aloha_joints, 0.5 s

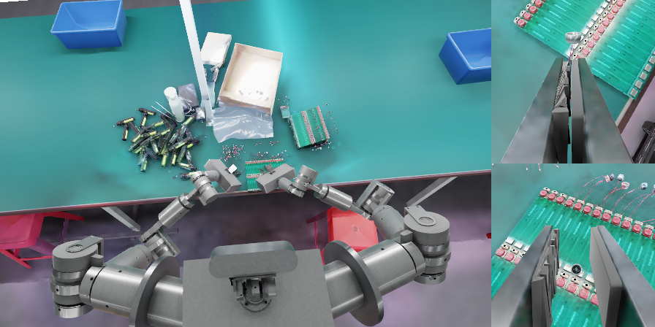R joints 136 -68 -142 -92 15 72 41, 528 -99 76, 68 36 -63, 45 -89 -3, 17. L joints 54 93 -48 -82 -14 78 -6, 502 28 98, 36 -52 -78, -82 -57 0, 1. Camera -105 10 1381, 46 -2 -89, -8 -100 -2
[0.951, 1.630, -0.832, -1.438, -0.250, 1.365, -0.096, 0.01, 2.375, -1.194, -2.483, -1.613, 0.254, 1.256, 0.707, 0.18]

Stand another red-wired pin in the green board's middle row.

[0.951, 1.630, -0.833, -1.438, -0.249, 1.364, -0.096, 0.00, 2.371, -1.220, -2.386, -1.557, 0.435, 1.210, 0.822, 0.18]
